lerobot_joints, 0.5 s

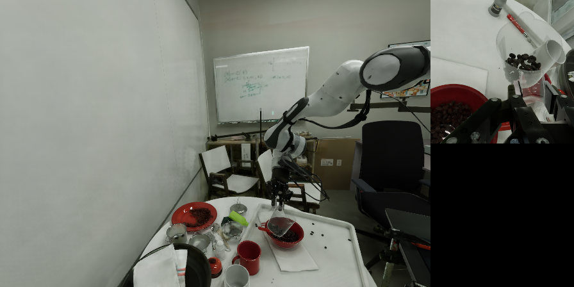R joints -26 49 1 -94 41 104 -8, 556 -80 209, -12 77 -63, 70 52 50, 25. Camera 396 566 647, 55 -80 -24, -83 -55 -7
{"j1.pos": -25.9, "j2.pos": 49.1, "j3.pos": 1.5, "j4.pos": -94.2, "j5.pos": 41.0, "j6.pos": 104.1, "j7.pos": -7.6, "grip.pos": 30}

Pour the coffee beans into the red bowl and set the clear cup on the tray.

{"j1.pos": -35.6, "j2.pos": 56.1, "j3.pos": 6.2, "j4.pos": -86.6, "j5.pos": 48.3, "j6.pos": 105.2, "j7.pos": -31.2, "grip.pos": 0}
